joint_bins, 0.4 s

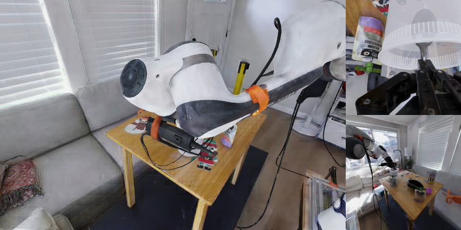R joints 4 26 37 -85 -54 69 131, 564 133 146, 0 -78 -62, 100 0 -1, 7. Camera 348 604 468, 46 -71 -53, -83 -55 2

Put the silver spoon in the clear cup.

128 129 127 125 128 131 130 0
